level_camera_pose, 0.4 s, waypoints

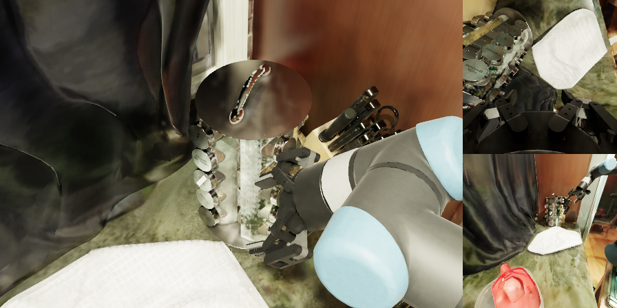R 31 581 356, -58 77 26, -15 21 -97, 85. Camera 890, -1 78 62, 100 1 0
R508645339442577526485521403085

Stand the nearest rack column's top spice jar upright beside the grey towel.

R531645357432554549442501419085
